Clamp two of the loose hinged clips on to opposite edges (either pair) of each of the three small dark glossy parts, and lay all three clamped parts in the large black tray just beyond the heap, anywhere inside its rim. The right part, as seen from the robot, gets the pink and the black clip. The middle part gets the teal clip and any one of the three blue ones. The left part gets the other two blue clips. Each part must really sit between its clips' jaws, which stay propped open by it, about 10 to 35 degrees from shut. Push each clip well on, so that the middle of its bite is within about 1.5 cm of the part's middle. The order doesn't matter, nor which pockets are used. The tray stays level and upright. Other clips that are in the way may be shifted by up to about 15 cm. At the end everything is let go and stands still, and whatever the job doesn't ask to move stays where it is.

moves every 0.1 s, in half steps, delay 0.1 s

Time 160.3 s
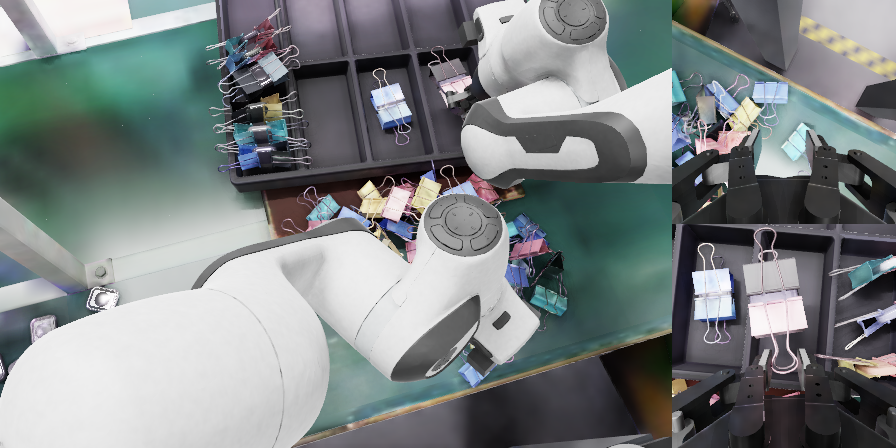C568 R554701381493596529597500524023e590576276 L542706291514598489426503433040e456577239

R514522515499504497490 L548548497487500494500
R513518514499504497490 L546542493489500495500e442600608
R510512510 L539536493489498495500e449590591
R507512507 L537534492491498496500
R507512505499500497490 L536532491491498496500
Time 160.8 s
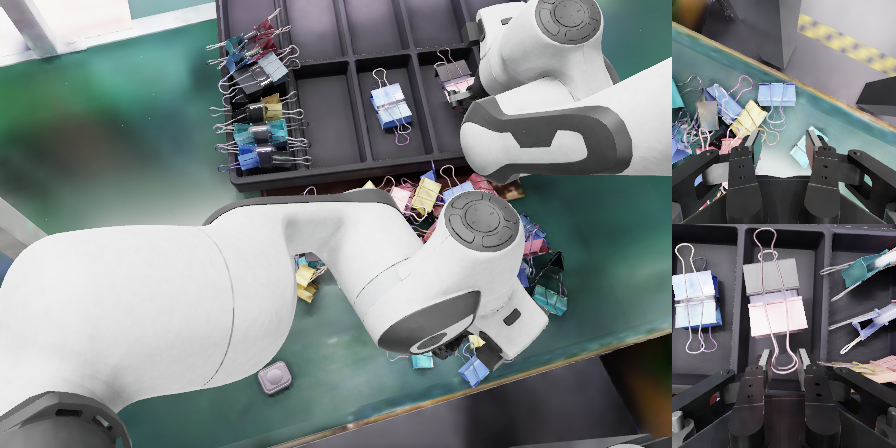C568 R556705383494596528598499521023e588578279 L546710293514598486424501435040e448587253

R507514505499502497490 L531534490492498497500e470576564
R507516505 L530534489494498498500e471576563
R507512505 L531532487492498497500
R506508502 L529526486492496494500
R504502501 L526522487493496495500e479554541
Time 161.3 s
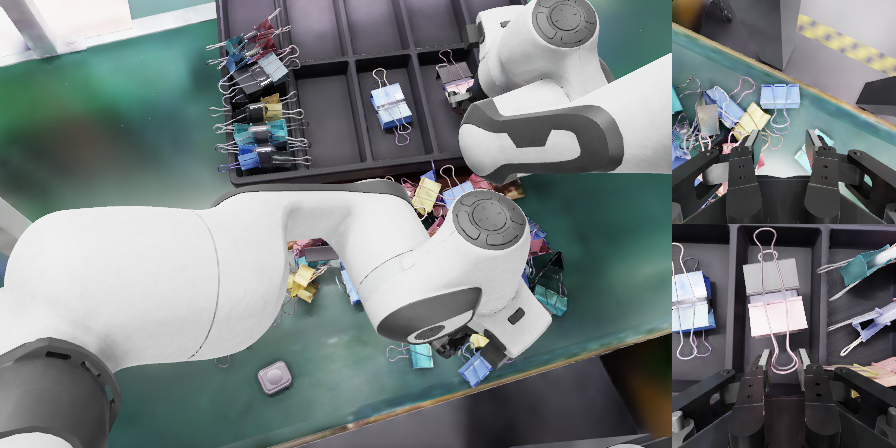C568 R557708384495596528598499519023e587579281 L547713293513598485424500435040e445594258

L524520487495496497500
L521518488495496497500
R503498499 L519518486495496497500
R504498498 L516516487493496495500
R502498497 L514514487493498495500
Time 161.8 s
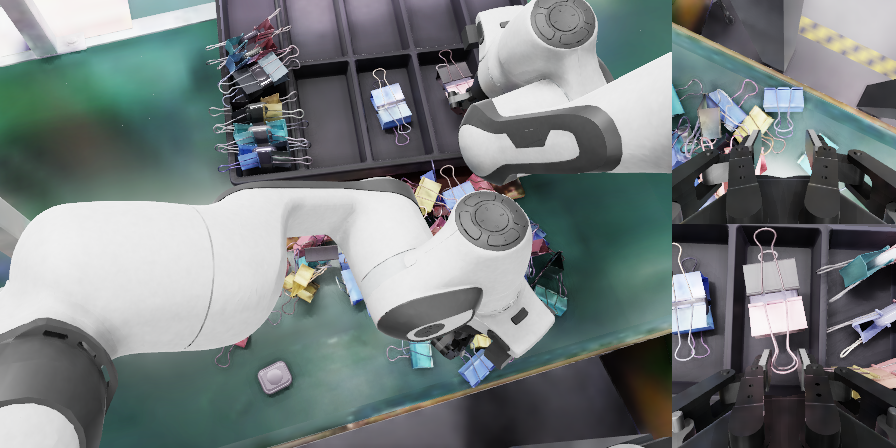C568 R557708384496596529598499520023e587580281 L548714292514598485425500434040e443597261

L511510491
R499498497 L506504495
R498498496
R498498496
R498498496 L499498502
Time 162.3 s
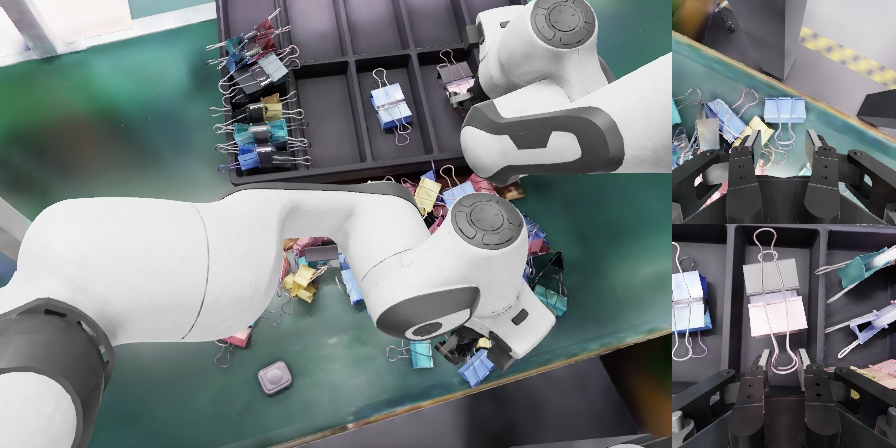C568 R557708385496596529598498520023e587580281 L550716291516597482425500434040e442601263

R499498497 L497498501
L496498502
L496500502
L496500502
R501498496 L496500502
L496500502
L496500502
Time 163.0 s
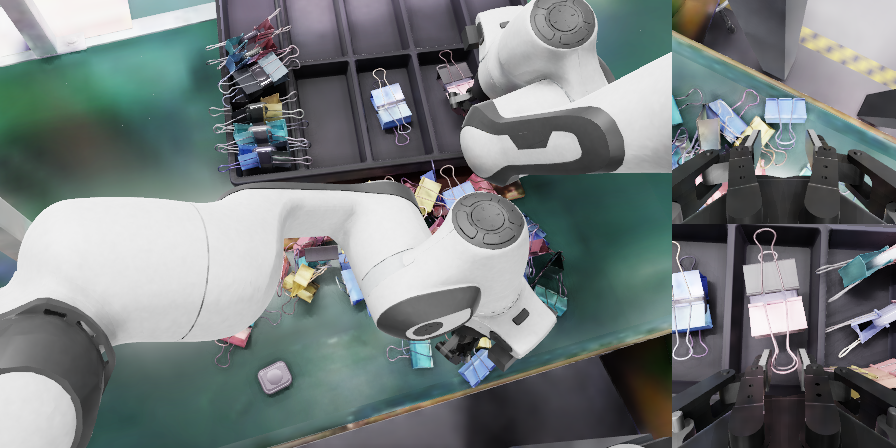C568 R557708384496596528598498520023e588580281 L550715291516597482425500434040e442601263

hold
hold
hold
hold
L498502496
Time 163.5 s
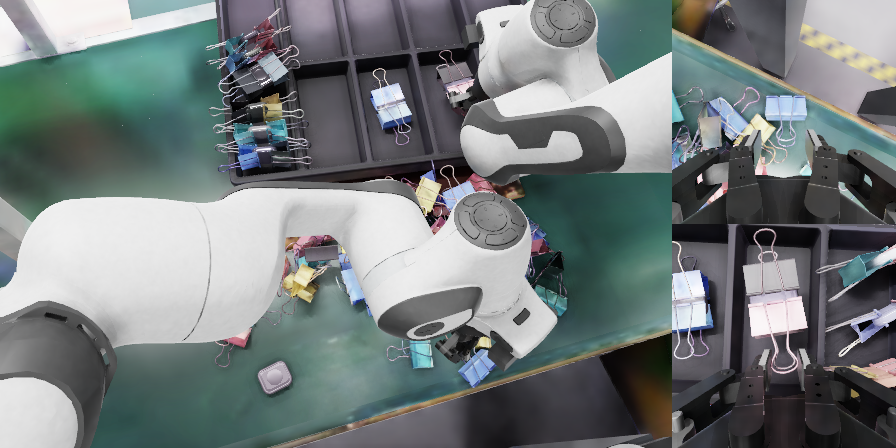C568 R557708384496596528598498520023e588580281 L550715292515597483425500434040e442600263

L498502496
L498502496
R501508498502500501490 L497510498
R501514498 L496516499
R500528500505500503490 L497528498
R499540502507500505490 L498536499e481550528
R499548504507500505490 L504538498e473562532
R500552507507500505490 L511536495
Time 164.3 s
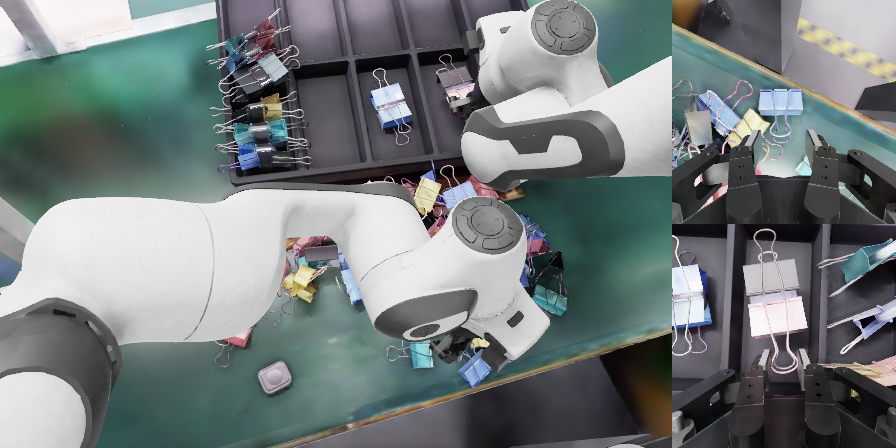C568 R557711383495596529598499521023e587580282 L547719292512598485424499435040e442602264

R499548509507500505490 L516532491495498494500
R499540512508500503490 L513526495495496494500e464574534
R498534513506500502490 L514520497496496495500e464576531
R500532510 L512520496496498495500
R502534508 L511518495493498493500
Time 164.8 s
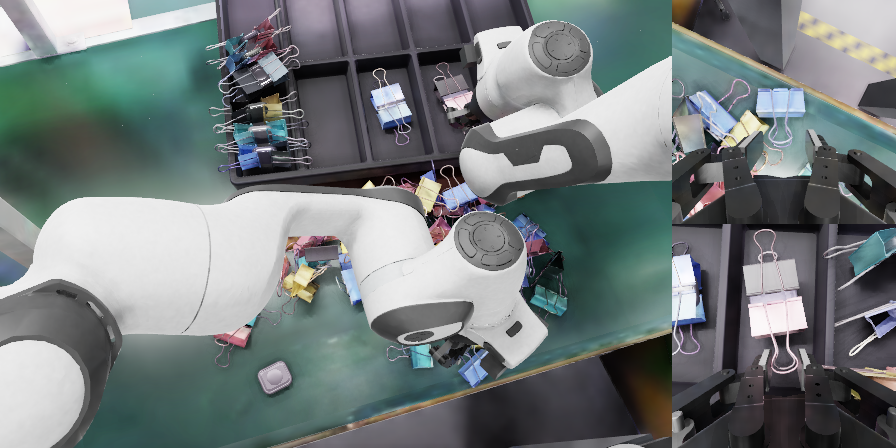C568 R557715383494595531598499521023e586582285 L548723291512598486424500435040e440608267

R503536509 L508512496493498493500e457574524
R503536509 L507506497493496493500e456574521
R506534509 L507502497495496494500
R506532509 L508500498493496493500
R506530509 L508498498495496494500
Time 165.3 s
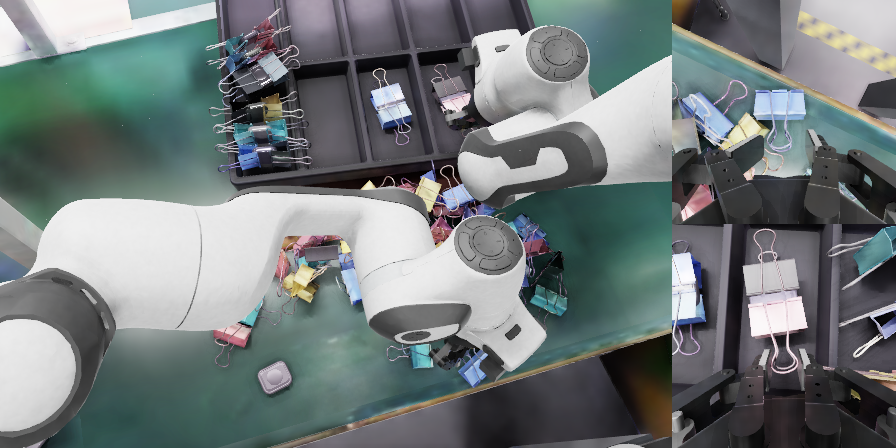C568 R556717383494595531598500521023e586583286 L549725291512598485424500435040e437614270

R506530509 L507498500495498494500
R506530509 L508500498496498495500
R506530509 L507500497
R507528507 L505502496
R509526504 L504500498
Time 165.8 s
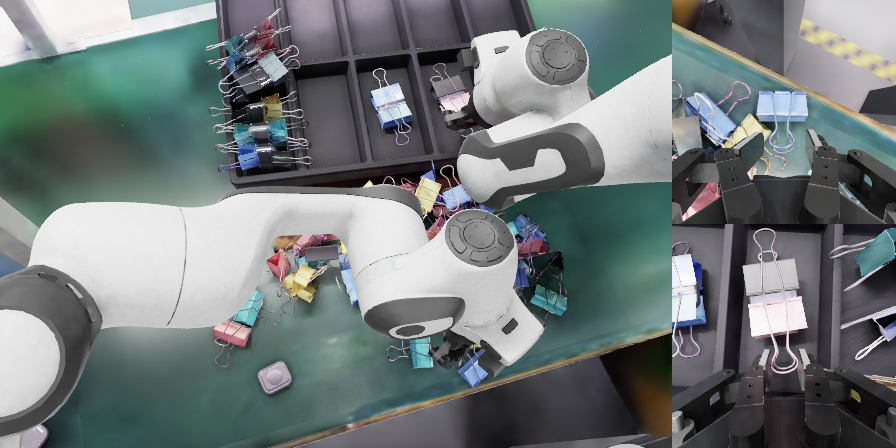C568 R556717384493594532598500522023e586584286 L549725291515597483425500434040e434618271

R510522502 L503498499
R510522502 L502496501
R510520502 L501496503
R510520502 L501496503
R510520502
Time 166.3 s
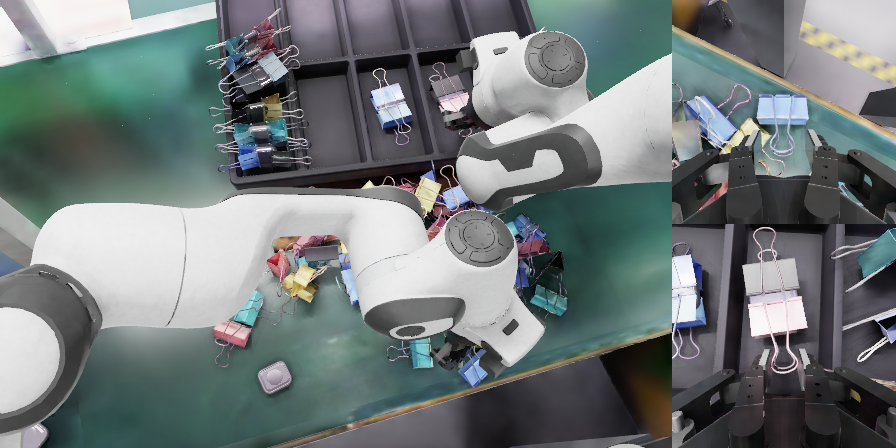C568 R556718384493594533598500522023e585584287 L550725291515597483425500434040e434619271

R510520502
R510520502
R512520501
R518530503497504501515 L498500499501500503460
R524540504496504499515 L498500499501500503460
R525540503496504499515 L498500499502500501463e495512504
R528538502494504498508 L500500500502500501472e495512504
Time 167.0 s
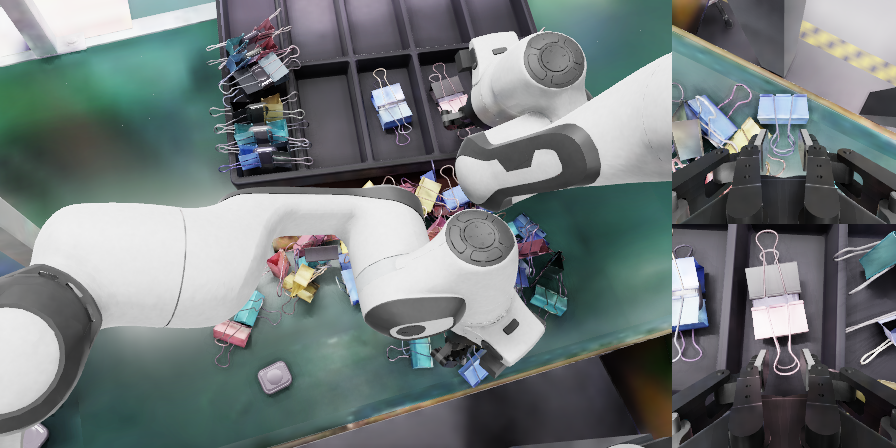C568 R555718385492594533598500522038e585584287 L549725291515597483425500434022e434619271

R531526494494504498500 L500490500500500500478
R527508489494504498500 L502482497498500499478
R529476483494504498500 L501462498497500498478
R528446478494504498500 L501442498e470512494
R528414473494504498500 L499428497e465508491
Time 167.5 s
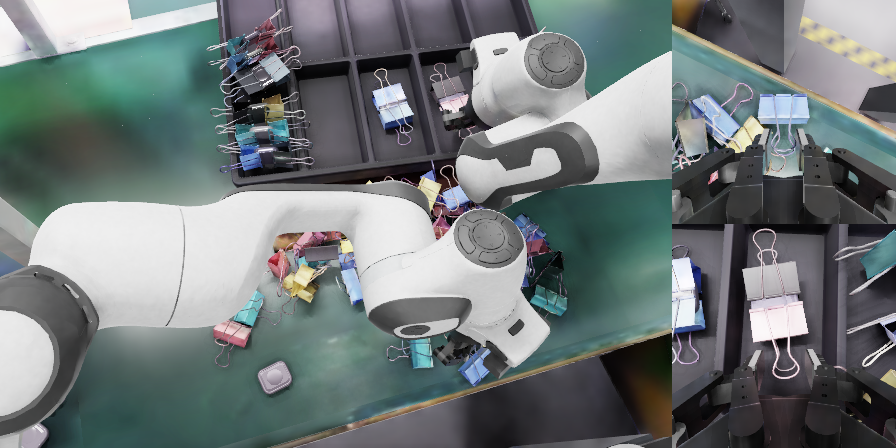C568 R556719385493594532598500521038e586584286 L550721291513598485425500434022e433618270

R521386473 L501420496495498497490
R515388474 L501434491493498495490
R510400475 L499452487492500494490
R507434476 L499474484492500494490
R508462478 L497490483492500497490
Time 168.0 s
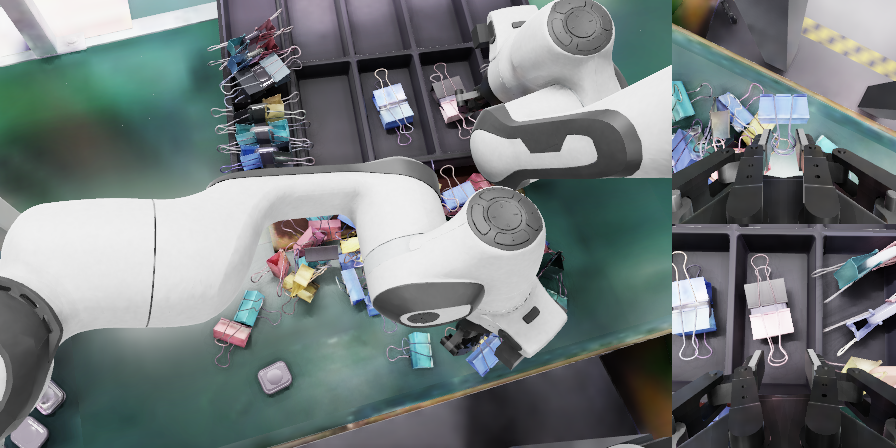C568 R558703384493595532598501519038e590578279 L550709293514598487425501434022e430617269

R506482480 L497498483492500497490
R506490485 L497498483492500497490e486518503
R505488486 L498498482492500497490e486516503
R502486490 L500498483492500497490
R504484491 L500498486493500495490
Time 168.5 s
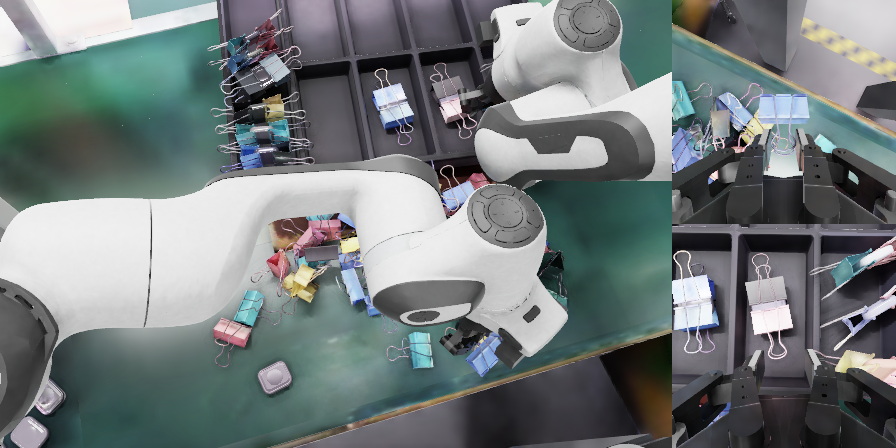C568 R559703382493595531598501519038e591576276 L550709292513598486425500434022e430617268

R503486492 L500498490495500497490
R500490493 L499500494
R498496496
hold
R497504501
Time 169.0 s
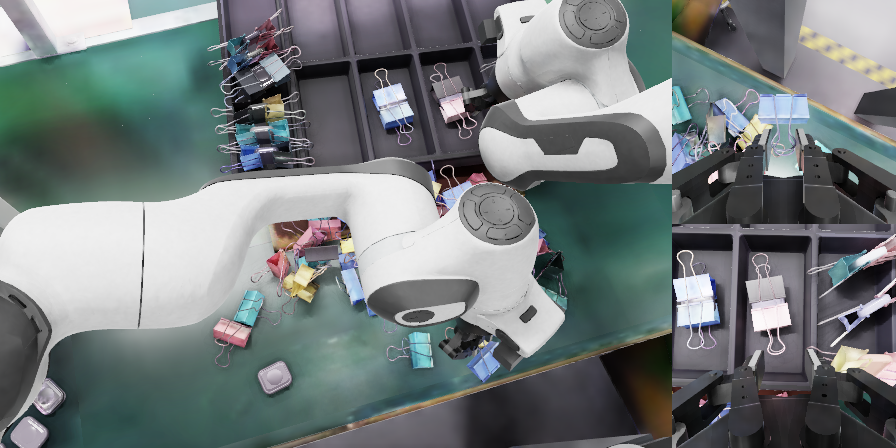C568 R559700381494595531598500519038e592575275 L550709291515597483426500433022e428619269

R499504502
R501504503
R501502503
R499502504
R499502504
R498502503
R498502503
R498502503
R498502503
R498502503
R498502503
R498502503
R498502503
R499500504
R499500504
R499500504
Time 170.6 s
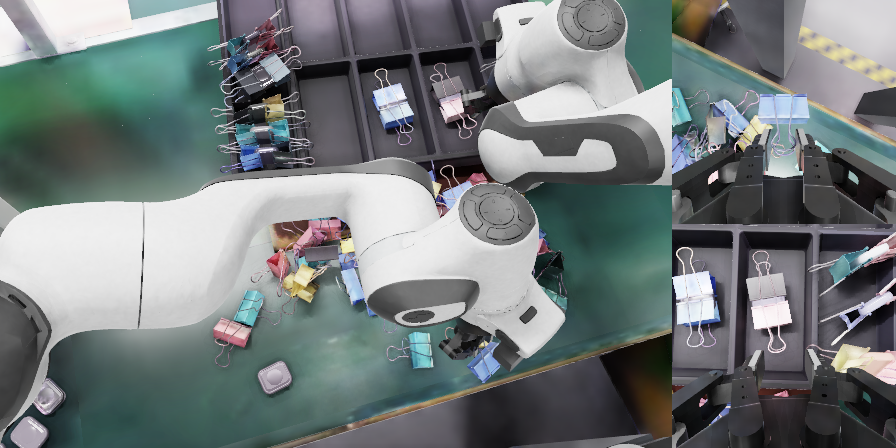C568 R559701381494595531598500519038e592575275 L550708291515597483425500434022e428619269

hold
hold
hold
hold
hold
hold
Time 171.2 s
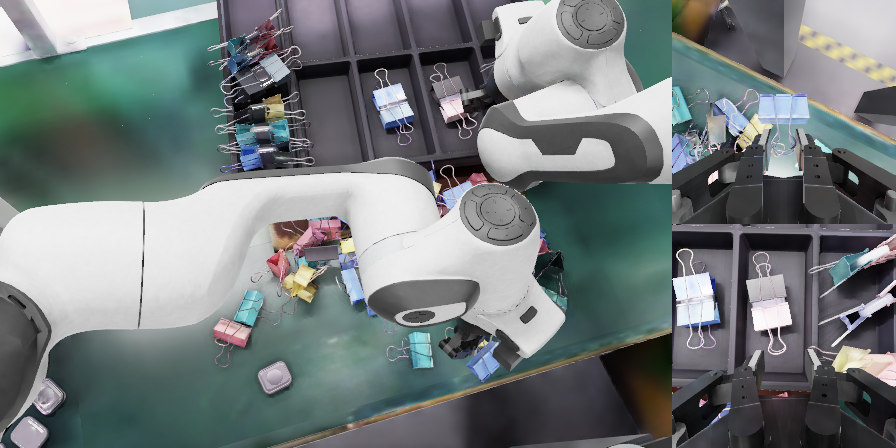C568 R559701381494595531598500520038e592575275 L549708291515598484425500434022e427619268

hold
R493500493501496498500 L496490499499498497490
R485500483499490497500 L491478499498496496490
R467502460499480494514 L469462496498492492490
R451502437496470492514 L449446494496488488490
R459502440497474493511 L450452492498488489490
R458498427496470492500 L430460485496488488490
R460494421495466489500 L420468479497488486490
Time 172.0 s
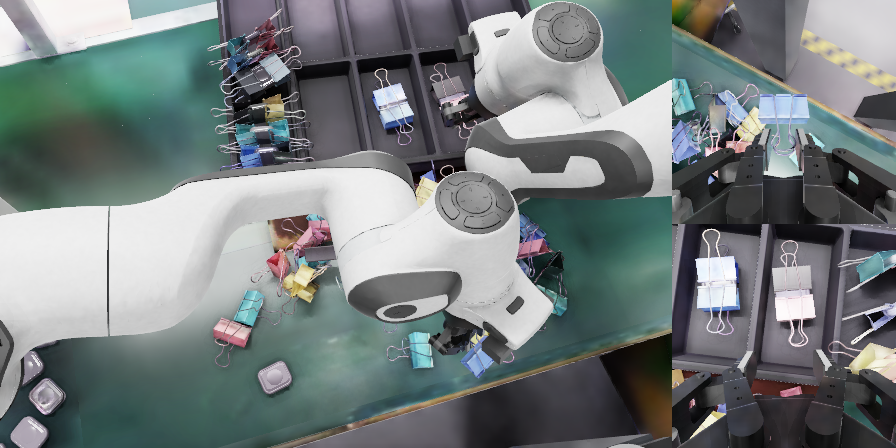C568 R551703375493595529595497531052e590575274 L544703292519597483429502430022e420617263

R460490417495464489500 L416470474497488483490
R458490410494462488500 L411474470496486481490
R457490407494460488500 L411478470496486478490
R460490407494460488500 L412482468495486475490
R476490425494468491500 L442482472496488478490
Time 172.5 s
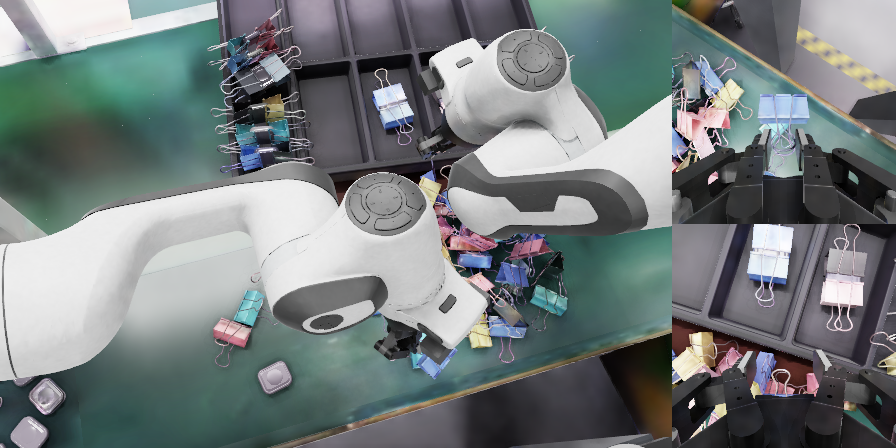C568 R540703363493596526587494549052e589574270 L525702290523596483435502424022e405617251

R478490426494468491500 L444480471497488476490
R476490425494466491500 L444476471497488476490
R466492418495462489500 L434476472498488474490
R476492430494470491500 L450474477499490477490
R472492427494470491500 L443474477500490476490
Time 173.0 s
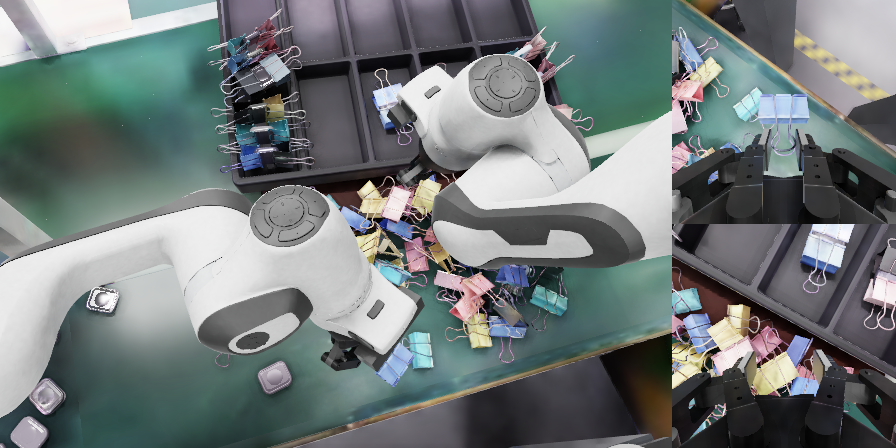C568 R532704353492597522577492564052e589572266 L510702287530594482441504420022e392621236

R474492426494466491500 L440474478500488476490
R468492420494462491500 L431474477498486474490e441540371
R479492432496470492500 L449474479500490478490e455534393
R477492428496470492500 L442474479499490480490
R475492427494466491500 L440474478499490480490
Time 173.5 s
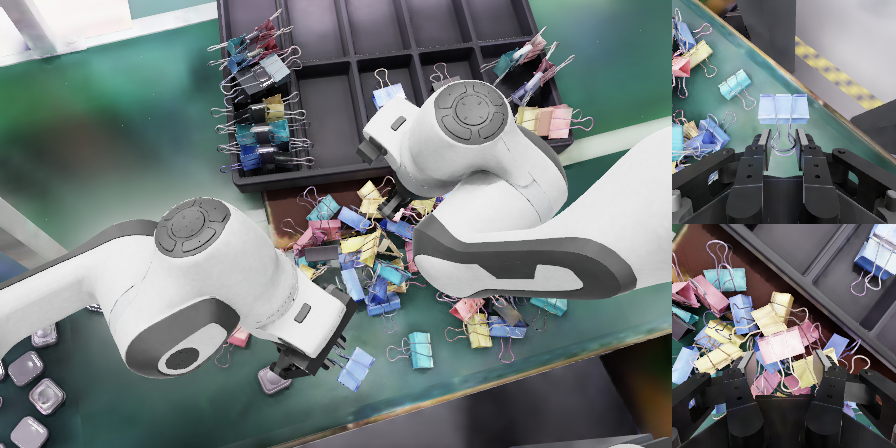C568 R524704343492598519565491576052e588572264 L497702285539590482447506416022e384624218

R468492420494462491500 L430476478498488479490
R478492434496470492500 L446476480500490483490
R476492430495470494500 L440476481501490481490
R475492427495468494500 L439478480499490480490
R470494421493462493500 L429478480498488479490
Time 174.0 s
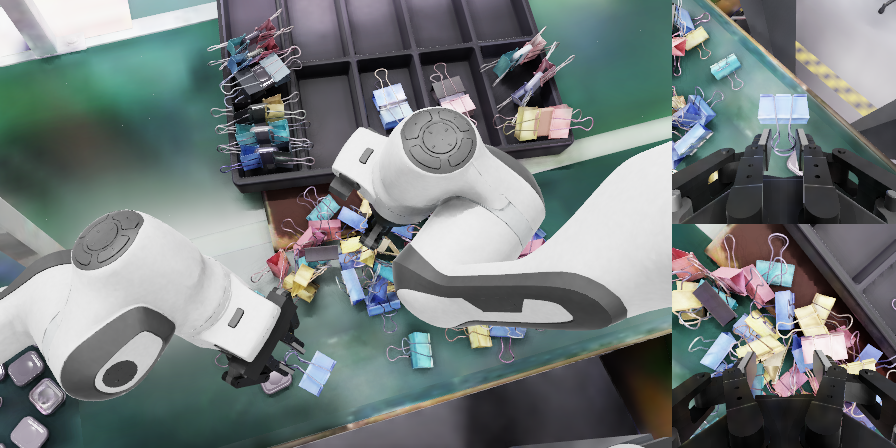C568 R516705332492598516550490586052e586571262 L483701283546587482453506412022e380627202

R481492433495470494500 L445480484501490481490
R477492431495470494500 L443482485501490481490e501532403
R476492430495468494500 L439482482499490480490e506528407
R469492422493464493500 L428484482496490481490
R478492436493470495500 L443486487499492484490
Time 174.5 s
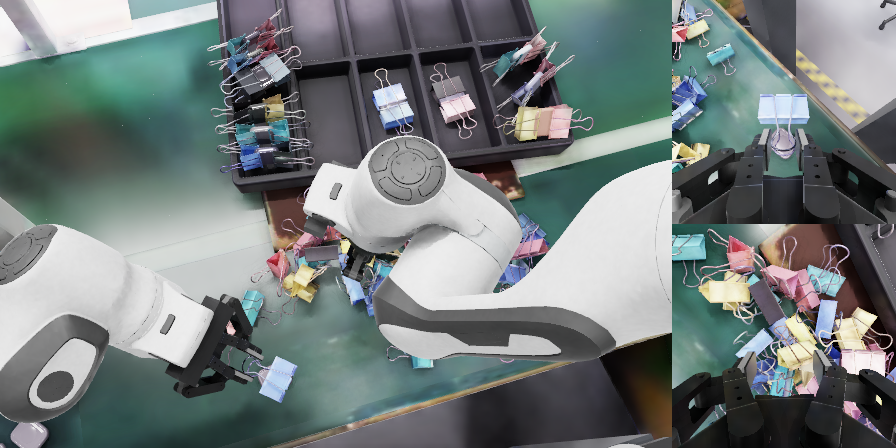C568 R508705321492599512533491594052e585571260 L469700280553583482459506409022e380630187

R474492436493470495500 L435486492499490484490
R470492435493466495500 L431486491500490483490
R464492429493464495500 L421484491498488482490e513522431
R471492443493470495500 L439486494500490483490e513518443
R468494441493470495500 L434486493500490483490
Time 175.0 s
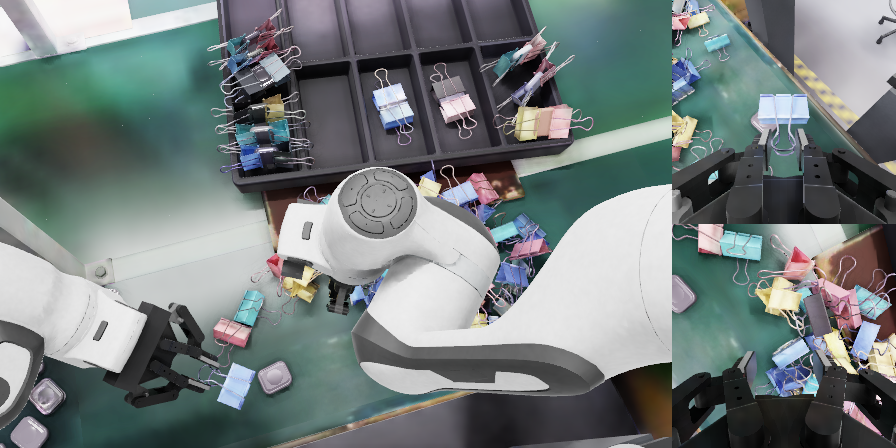C568 R500705310491599509516493598052e583571258 L455700278560578482465505406022e382630176

R464496439493466495500 L429488490499490484490
R457500432493462495500 L418488489496490485490
R467502443493470495500 L434488493499492487490
R463504441492470494500 L431490494497492486490
R461504441492468494500 L428490492499490484490
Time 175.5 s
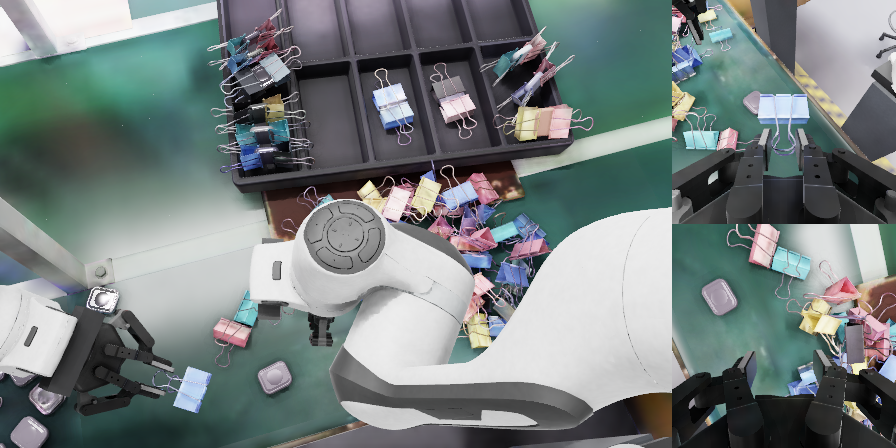C568 R493705300491599506499494600052e581572257 L441700276565574483471503404022e384631170

R453506434491462496500 L419490490497490483490e507512476
R464504446492470497500 L434490493497492486490e506510480
R466514447492468497500 L428494492497490486490
R468524448492464497500 L425498489496492488490
R466532447491462496500 L418502489495492487490
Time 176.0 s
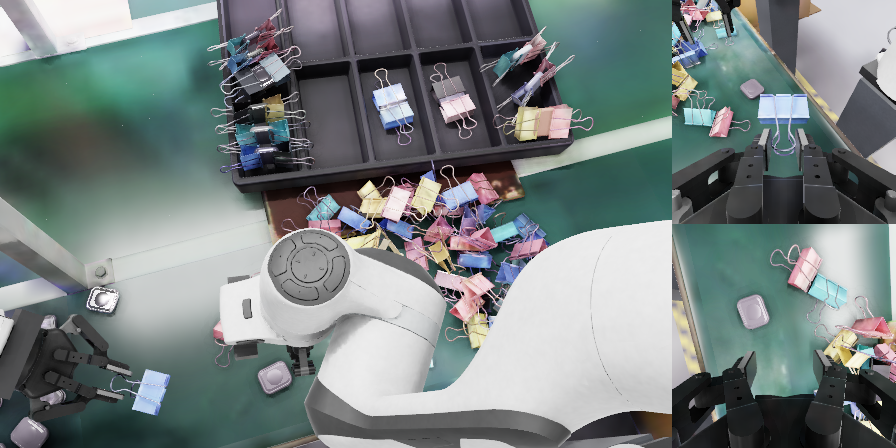C568 R485706291491600502481496598052e577574258 L427700275571568484476501403022e385631168

R466544450492460497500 L416520488495492487490
R467552456492460497500 L418536489496492488490
R476548469494466498500 L435538492498494489490
R480544479496472499500 L455554495498496492490
R486538488497476501500 L468568500500500493490
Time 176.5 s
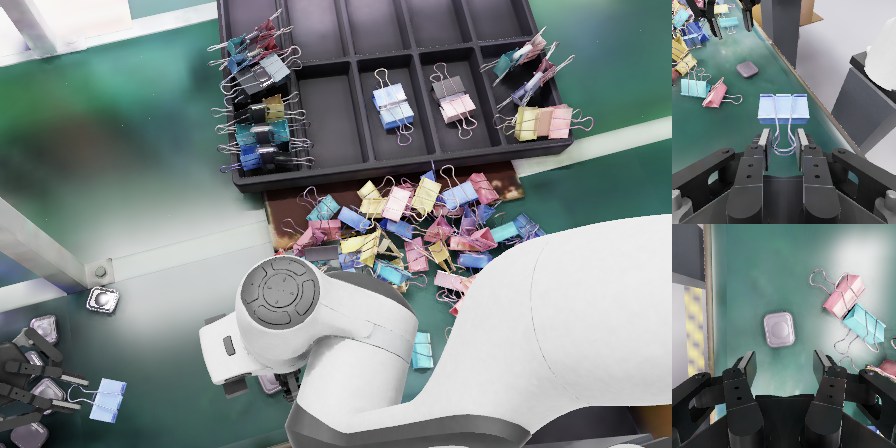C568 R481714283492600497463500593052e572577262 L413706272576564485482499402022e385633168

R490528493499480502500 L482564505
R493516495499484502500 L487568508e487530523
R495508497500488500500 L489570512e488532521
R497502498500490500500 L493564514
R498500499502492501500 L494556515506498502490
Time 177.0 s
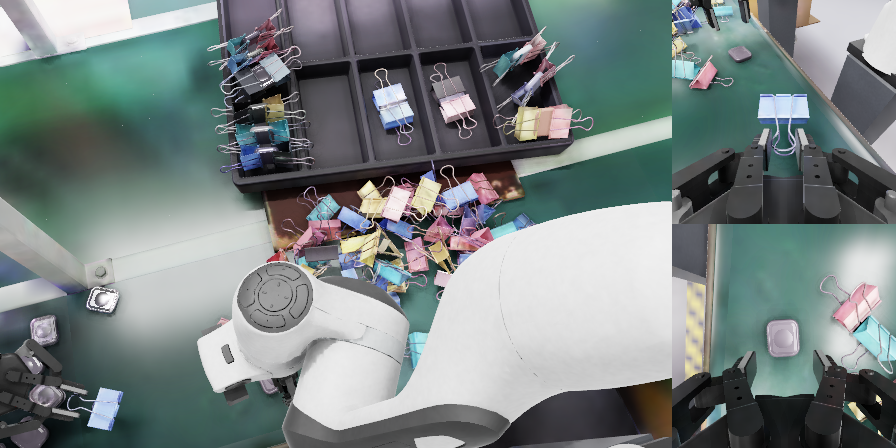C568 R479718282492600495459501591052e569579265 L410717270577561483480497402022e383635171

R498500499500492500500 L497542515506498502490
R499500497500492500500 L499532516506498502490
R499500497500494500500 L501534516506498502490
L505540518508498503490
L510548517509498501490e494526505
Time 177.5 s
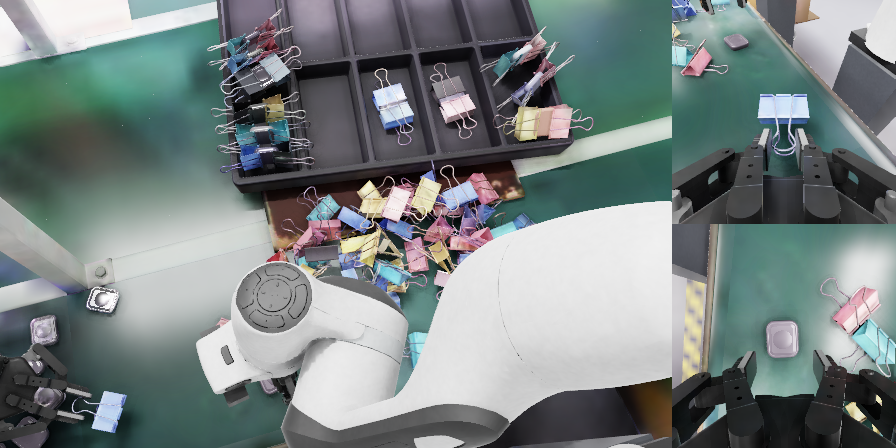C568 R479718282492600495456501590052e569579265 L410722270577561482481496402022e382636172

L513554516507498500490e495528507
L517552514507498500490
L517554514506498502490
L520562514506498502490
L523566513506498502490
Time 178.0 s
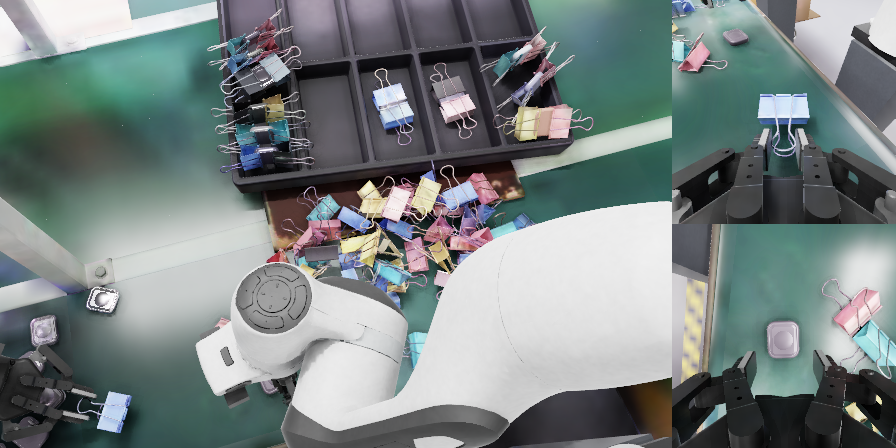C568 R479718282492600495456501590052e569579265 L411724270577561482480496402022e382637173

L521570512508498503490
L517570514508496503490
L511570515509496504490e495526507
L509568516511498505490e494524508
L503566517510498507490
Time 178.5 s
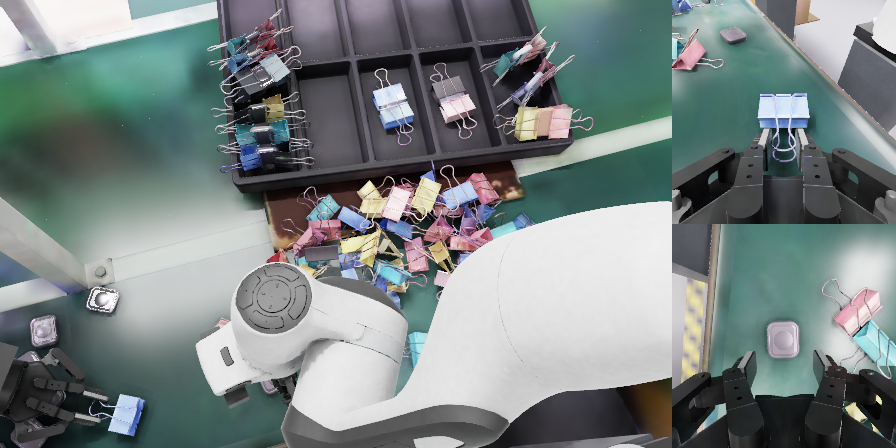C568 R479718282492600495456501590052e569579265 L414729269579559482480496402022e382638174

L500564517509498508490
L499558519509498508490
L499564519509496508490
L499568519507496507490
L499568519507496507490
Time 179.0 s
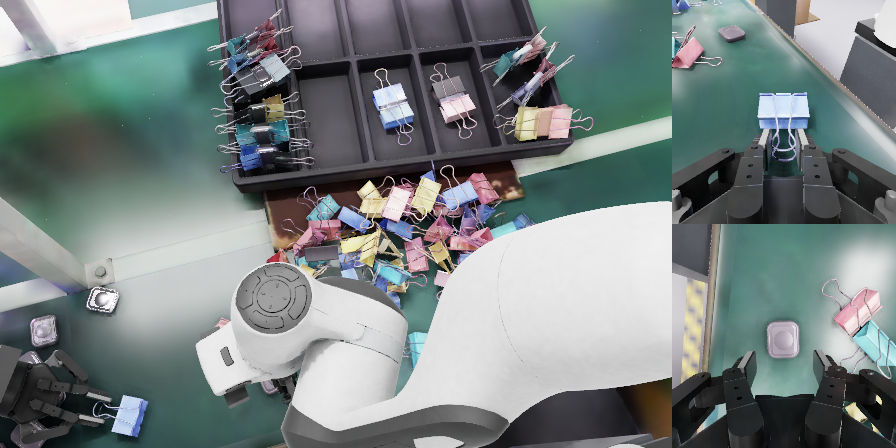C568 R479718282492600495456501590052e569579265 L414730269579559482480497402022e381638174

L499566519506498509490
L499562519506498509490e494520515
L501562520506498509490
L501560520506498509490
L501560520506498509490
L501558520506498509490
L501558520506498509490
R502506501 L501558520506498509490
R502514501 L501558520506498509490
R503530499500502500500 L501558520506498509490
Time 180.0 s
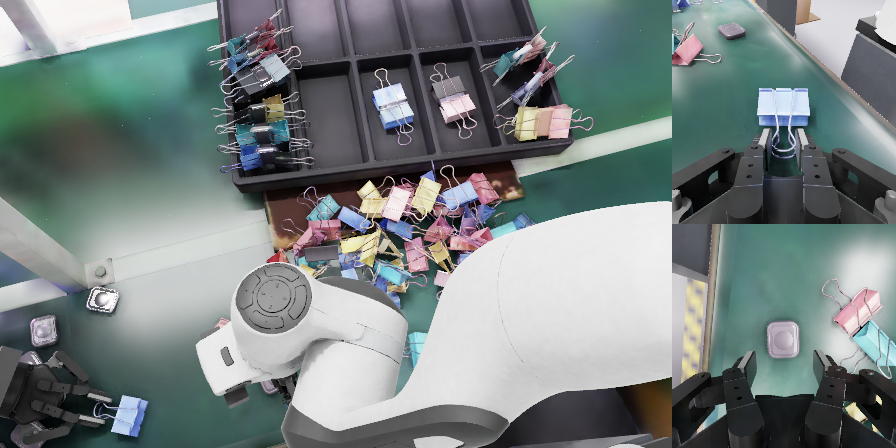C568 R479718282492600495456501590052e568580265 L414731269579559482480497402022e381639175

R502544501500504500500 L501558520506498509490
R501552503 L501558520506498509490
R498554503503506502500 L501558520506498509490
R493548503503506502500 L501558520506498509490
R492538502503504502500 L501558520506498509490
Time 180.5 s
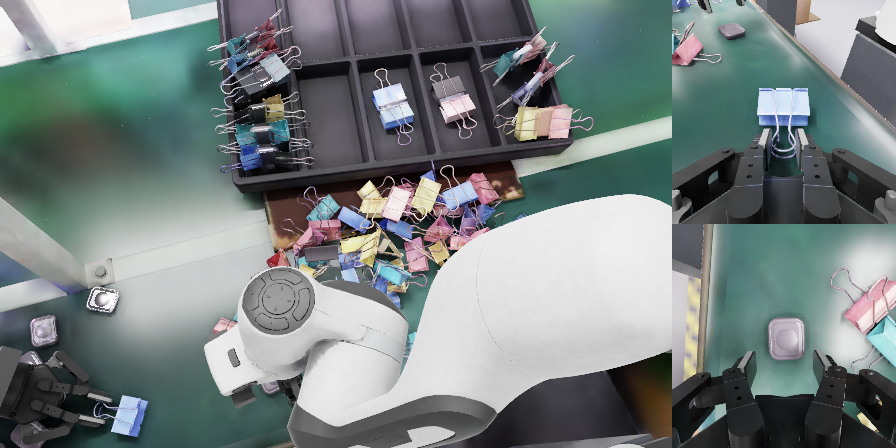C568 R481726282494600494457503590052e565583268 L414731269579559482480497402022e381639175

R490528500 L501558520506498509490
R489524502505502503500 L501558520506498509490
R489522502505502503500 L501558520506498509490
R489520502505502503500 L501558520506498509490
R489520502 L501558520506498509490
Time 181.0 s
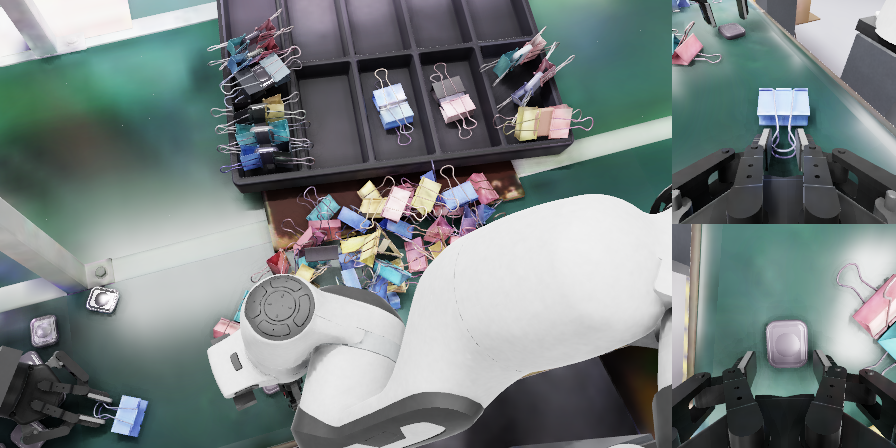C568 R481730282494600494457503590052e562585270 L414731269579559482480497402022e381639175

R491520503 L501558520506498509490
R491514503 L501558520506498509490
R493510503 L501558520506498509490
R493506503 L501558520506498509490
R493504503 L501558520508498510490
